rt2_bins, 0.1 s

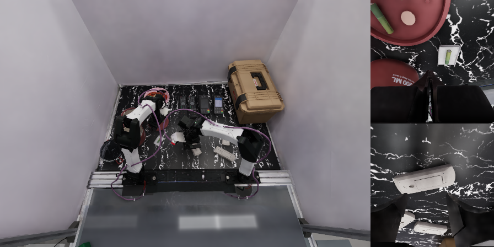R 200 -16 73, 1 22 -97, 97 25 7, 68. L 291 227 71, -3 2 -100, -52 -85 0, 0. Camera -179 32 952, 50 0 -86, -1 -100 0

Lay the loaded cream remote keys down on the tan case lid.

0 128 128 128 133 124 115 66 128 128 128 128 128 128 255
